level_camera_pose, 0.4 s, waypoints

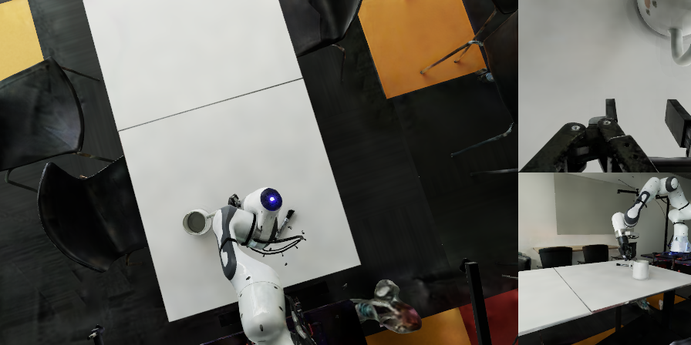R -85 1465 -32, -35 92 -16, -58 -8 81, 46. Camera 1557, 0 100 8, 100 0 0
R479866242465592484442492581046

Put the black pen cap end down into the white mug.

R495865227494600506428492569045
